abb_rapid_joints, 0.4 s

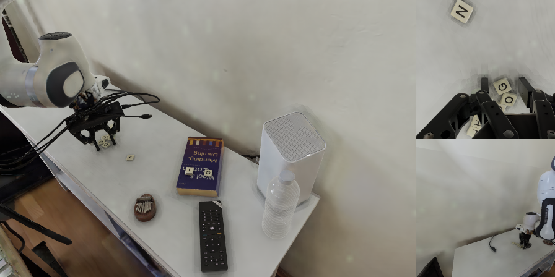R joints 6 43 -7 -142 -32 187 -37, 397 36 13, 1 0 -100, -94 33 0, 41. Camera 181 -616 595, 52 50 -70, 66 -75 -5
MoveAbsJ [5.8,43.3,-6.7,-142.1,-32.0,187.1,-37.2], vmax, fine, tool0;
g_MoveTo 40.6;

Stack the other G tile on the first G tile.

MoveAbsJ [4.5,42.6,-5.7,-142.3,-32.3,186.0,-37.5], vmax, fine, tool0;
g_MoveTo 1.0;
